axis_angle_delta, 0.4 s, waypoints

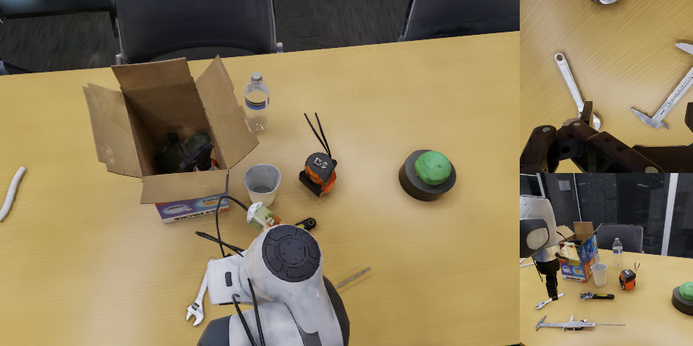R 384 246 115, 5 17 -98, -65 -74 -16, 88. Camera 259 229 866, 46 -3 -89, -7 -100 0

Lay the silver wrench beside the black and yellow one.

position: -2.1 5.9 0.2; rotation: -0.58 -0.35 0.73 16.5; gripper: 8.8
